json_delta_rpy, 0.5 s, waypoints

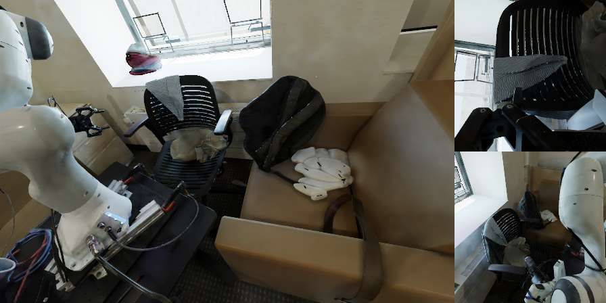R 303 432 107, 84 -46 -27, -32 -2 -95, 77. Camera 30 -551 533, 51 48 -71, 52 -83 -19

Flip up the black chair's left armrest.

{"arm": {"position": {"x": -10.8, "y": 49.2, "z": -60.3}, "rotation": {"roll": -12.5, "pitch": -2.4, "yaw": 8.9}}}
